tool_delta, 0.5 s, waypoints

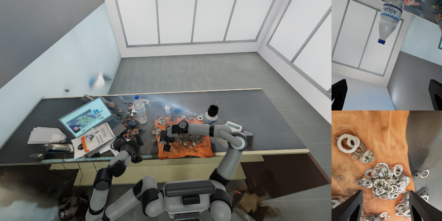R -33 878 470, -25 96 11, -96 -26 7, 51. L -205 618 361, -7 35 93, -92 33 -19, 89. Camera 950, -2 76 65, 100 3 0

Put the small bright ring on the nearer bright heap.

R538476434501499500503
